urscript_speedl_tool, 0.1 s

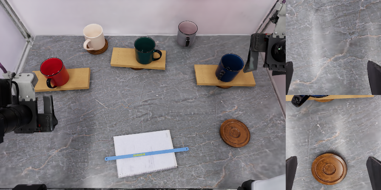R 363 491 370, 2 85 52, 100 2 -7, 84. L -313 551 222, -2 82 57, 100 1 1, 84. Camera 718, 0 87 49, 100 1 0

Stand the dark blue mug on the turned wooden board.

speedl(in_tool([0.003, 0.003, 0.000, 0.00, -0.02, 0.01]), a=5) # right
rq_move(0) # right
speedl(in_tool([-0.001, 0.001, 0.005, 0.00, -0.03, -0.01]), a=5) # left
rq_move(0) # left
